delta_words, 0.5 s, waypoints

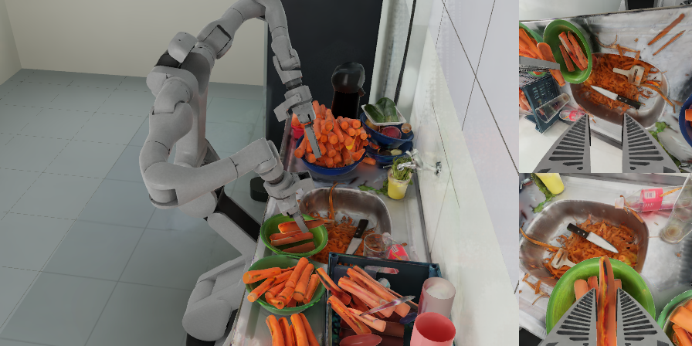R 141 1128 1352, 38 91 18, 20 10 -97, 33. L 204 1014 1608, 34 81 -48, 16 45 88, 56. Base. Camera 1344, 0 56 83, 100 0 0

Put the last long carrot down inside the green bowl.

R left 19 down 27 near 7 tipnear 5 ccw 2 close 33 L left 1 down 1 tipaway 0 open 1 B500500500
